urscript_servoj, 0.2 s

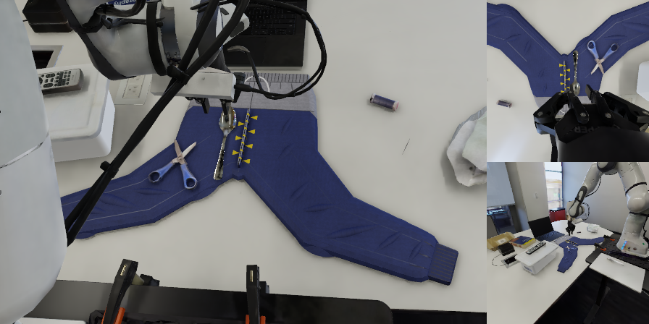R joints -7 35 5 -123 -9 158 10, 554 -3 140, -1 0 -100, 9 100 0, 35. Camera 4 -199 850, 51 16 -85, 9 -99 -13
servoj([-0.1174, 0.6184, 0.0932, -2.1458, -0.1549, 2.7550, 0.1715])
rq_move(153)

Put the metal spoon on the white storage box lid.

servoj([-0.1041, 0.7546, 0.0764, -2.1007, -0.1841, 2.8565, 0.1602])
rq_move(152)
